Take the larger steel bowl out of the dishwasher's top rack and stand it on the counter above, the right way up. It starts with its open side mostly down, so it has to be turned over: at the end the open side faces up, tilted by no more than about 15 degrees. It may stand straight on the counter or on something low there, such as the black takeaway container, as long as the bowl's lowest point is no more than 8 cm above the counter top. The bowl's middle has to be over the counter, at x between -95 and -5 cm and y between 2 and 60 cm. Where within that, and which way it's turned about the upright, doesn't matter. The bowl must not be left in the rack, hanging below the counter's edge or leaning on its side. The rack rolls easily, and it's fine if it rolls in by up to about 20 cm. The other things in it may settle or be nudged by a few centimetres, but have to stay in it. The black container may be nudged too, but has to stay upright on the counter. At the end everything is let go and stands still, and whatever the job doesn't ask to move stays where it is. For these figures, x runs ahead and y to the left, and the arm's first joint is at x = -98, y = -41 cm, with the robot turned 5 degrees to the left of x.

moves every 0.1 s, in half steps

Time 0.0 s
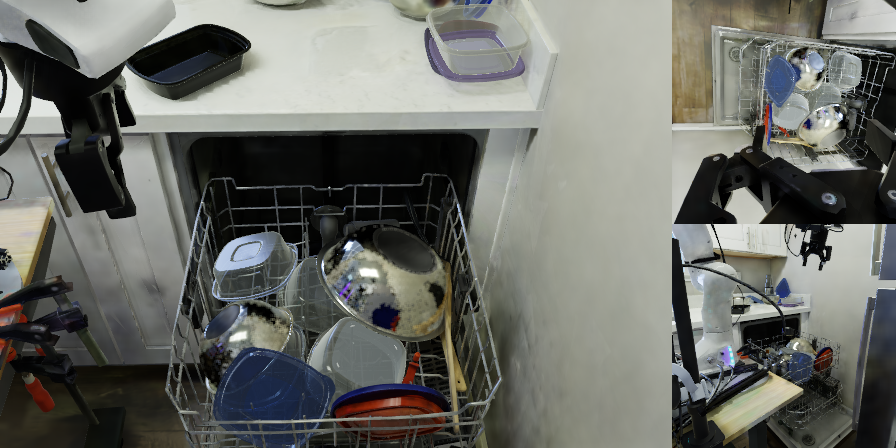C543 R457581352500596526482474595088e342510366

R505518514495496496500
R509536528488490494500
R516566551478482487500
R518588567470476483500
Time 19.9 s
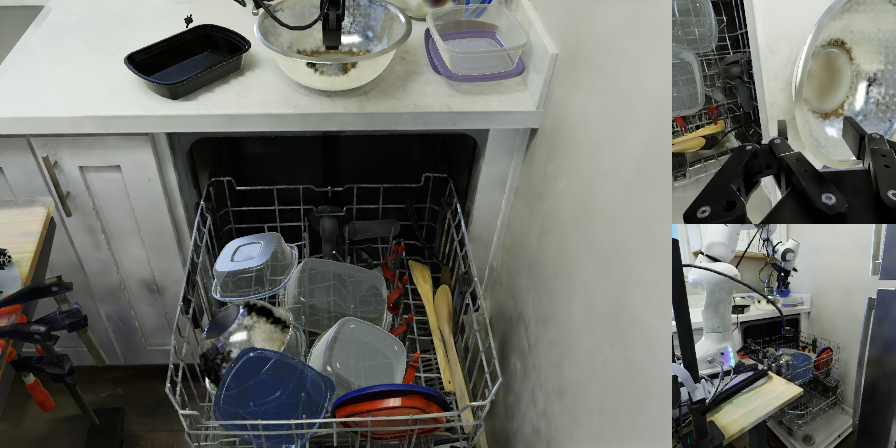C543 R500608475498588547503453588053e396525391

hold
hold
hold
hold
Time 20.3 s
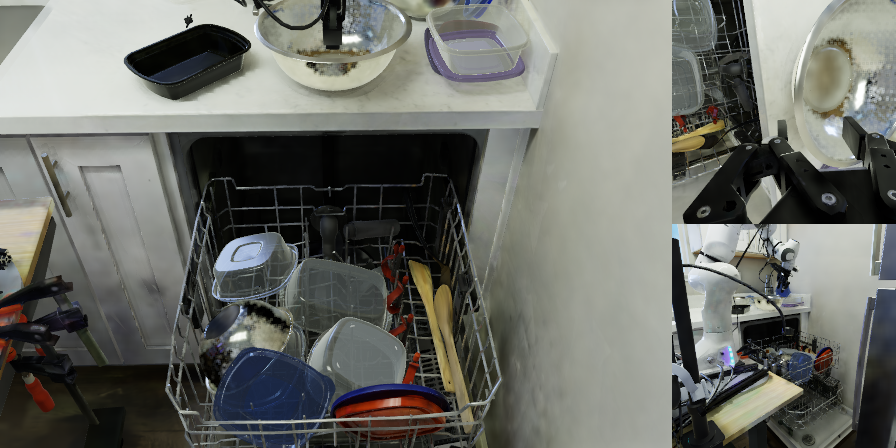C543 R500608475499588548503452588053e396525391

hold
hold
hold
hold
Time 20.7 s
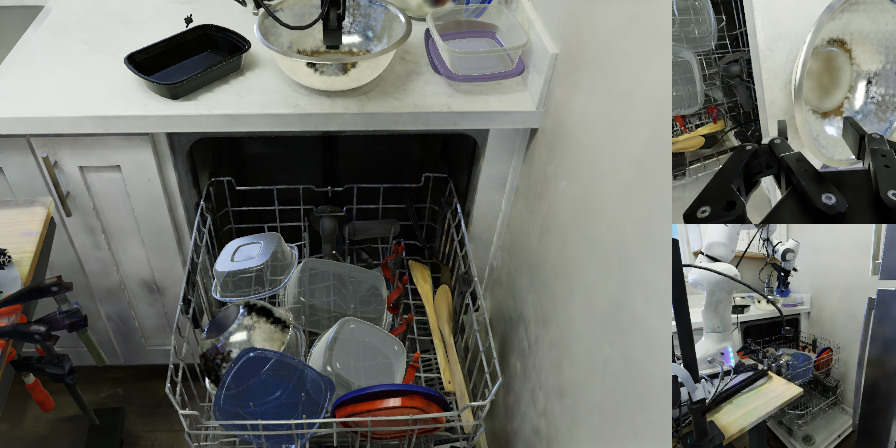C543 R500608475499588548503452588053e396525391

hold
hold
hold
hold
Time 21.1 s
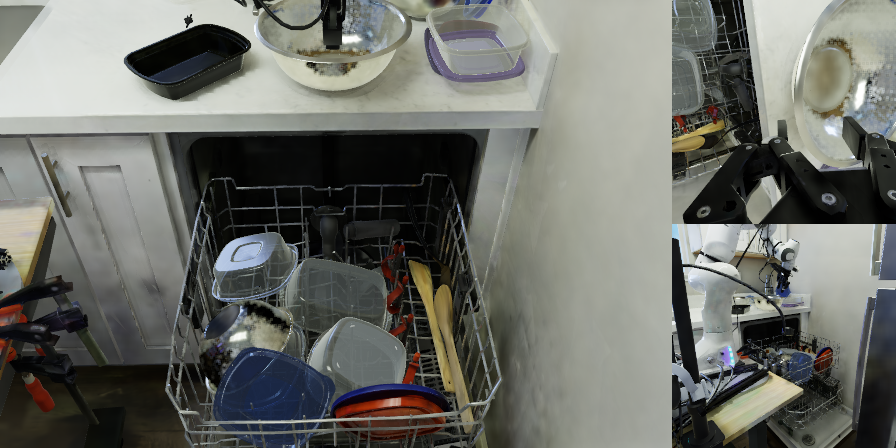C543 R500608475499588548503452588053e396525391

done
